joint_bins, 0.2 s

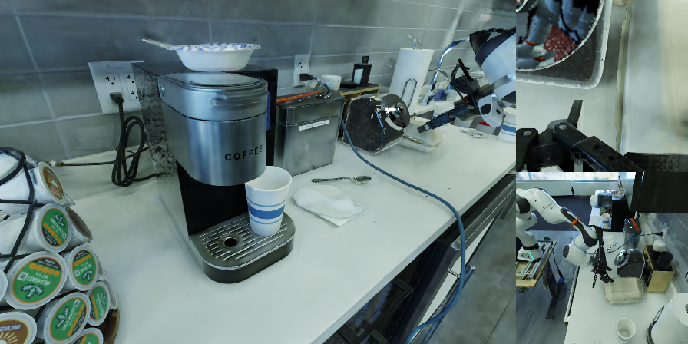R joints -30 33 0 -98 77 153 77, 709 -344 92, 74 11 -67, 15 -99 0, 89. Camera 334 633 387, 72 -50 -49, -56 -83 1

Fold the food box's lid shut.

129 130 128 129 128 129 129 255
